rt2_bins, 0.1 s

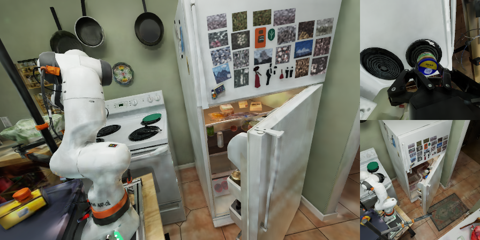R -221 621 114, -17 12 -98, -57 -82 0, 64. Camera 200 -450 439, 23 90 -36, 94 -31 -16

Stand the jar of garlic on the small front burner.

0 127 129 126 128 128 129 187
